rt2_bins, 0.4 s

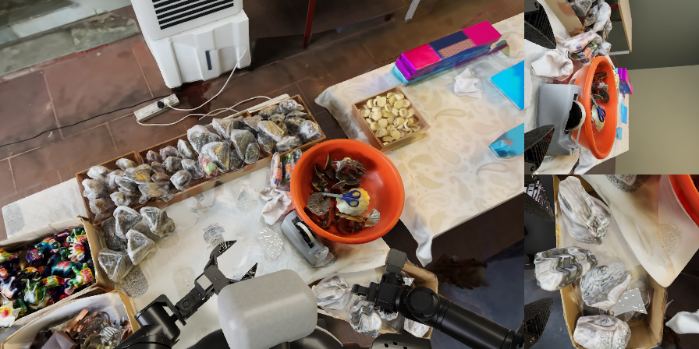R 180 -359 114, 7 -11 -99, -42 -91 7, 92. L 341 30 178, 66 -74 -14, -75 -66 -6, 92. Camera 40 10 1389, 42 -3 -91, -5 -100 1

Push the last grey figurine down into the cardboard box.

0 91 108 85 194 110 131 1 128 128 128 128 128 128 0
